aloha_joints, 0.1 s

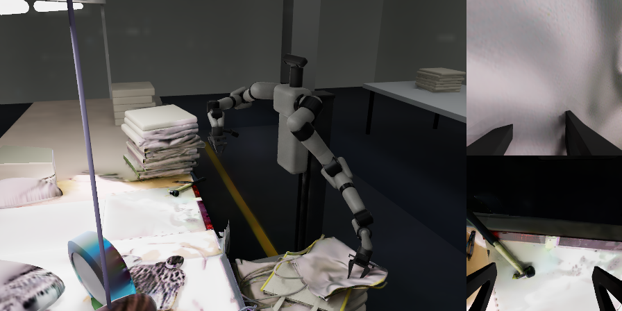R joints -4 73 -6 -141 -25 -49 -91, 314 -189 243, 3 0 -100, 6 100 1, 89. L joints 38 19 68 -72 15 26 -49, 18 592 -76, 54 23 -81, 65 -73 22, 35. Camera 938 1686 942, -33 -88 -34, -93 35 0
[0.669, 0.327, 1.181, -1.261, 0.257, 0.457, -0.848, 0.39, -0.070, 1.279, -0.098, -2.466, -0.429, -0.861, -1.585, 0.99]

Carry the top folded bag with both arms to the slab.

[0.664, 0.331, 1.181, -1.257, 0.263, 0.443, -0.856, 0.41, -0.070, 1.279, -0.098, -2.466, -0.429, -0.861, -1.585, 0.99]
